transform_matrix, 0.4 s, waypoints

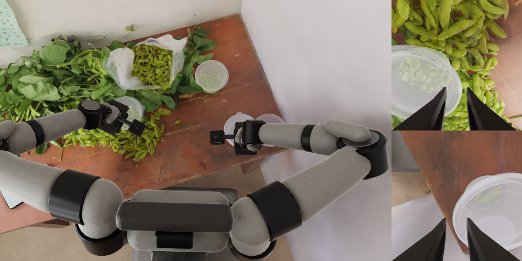R 264 -183 84, 1 -1 -100, 100 0 1, 25. L 321 232 83, 0 0 -100, -91 40 0, 25. Camera -27 -28 1186, 29 0 -96, 3 -100 1
right matrix: -0.003 1.000 0.012 0.264 1.000 0.003 -0.006 -0.183 -0.006 0.012 -1.000 0.084; gripper: 0.025
left matrix: -0.404 -0.915 0.004 0.321 -0.915 0.404 0.001 0.232 -0.003 -0.003 -1.000 0.083; gripper: 0.025

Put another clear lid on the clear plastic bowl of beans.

right matrix: -0.004 1.000 0.012 0.264 1.000 0.004 -0.004 -0.182 -0.004 0.012 -1.000 0.113; gripper: 0.026
left matrix: -0.402 -0.916 -0.001 0.319 -0.916 0.402 0.003 0.234 -0.002 0.002 -1.000 0.111; gripper: 0.026
